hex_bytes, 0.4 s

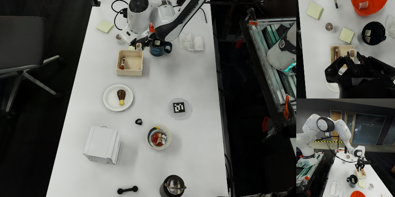R -44 883 738, -3 97 24, 100 5 -4, 33. Camera 1012, 0 89 45, 100 0 0

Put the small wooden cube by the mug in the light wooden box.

7B8758A407D27ED80EFFD
